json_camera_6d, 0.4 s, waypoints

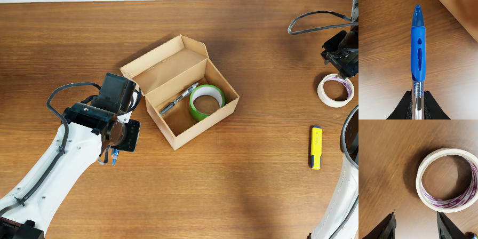R 394 -131 938, 3 25 97, 55 81 -23, 38. L -135 36 846, 1 11 99, 98 18 -3, 10. Camera 916, 1 -36 -93
{"right": {"position": [0.394, -0.131, 0.938], "rotation": [0.837, -0.536, 0.110, 0.546, 0.806, -0.229], "gripper": 0.038}, "left": {"position": [-0.135, 0.036, 0.846], "rotation": [0.183, -0.978, 0.106, 0.983, 0.180, -0.032], "gripper": 0.010}}

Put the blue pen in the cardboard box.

{"right": {"position": [0.396, -0.120, 0.956], "rotation": [0.842, -0.528, 0.113, 0.539, 0.808, -0.238], "gripper": 0.040}, "left": {"position": [-0.060, -0.048, 0.802], "rotation": [0.544, -0.837, 0.063, 0.839, 0.544, -0.026], "gripper": 0.000}}
